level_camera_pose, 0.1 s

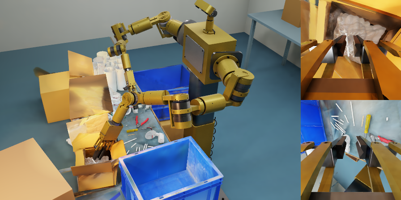R -90 1170 1634, 21 77 -60, -26 64 72, 23. L -273 1190 1220, -45 88 -12, 75 45 48, 16. Camera 1330, 0 56 83, 100 0 0
R477793659521577440474564572023 L432797555455588488575545548016

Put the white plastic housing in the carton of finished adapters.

R477793659521577440474564572024 L445784567462592499583535544018
